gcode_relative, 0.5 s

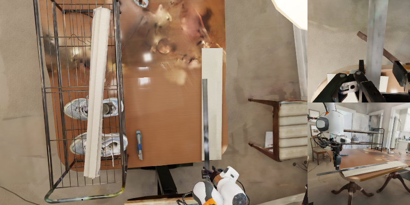R 311 -177 38, -2 0 -100, -5 100 0, 51. Camera 792 244 1122, -9 -9 -99, 0 -100 9

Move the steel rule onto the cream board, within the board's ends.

G91 G1 X0.8 Y0.1 Z-13.1 A0.0 B0.0 C0.0 S51.6
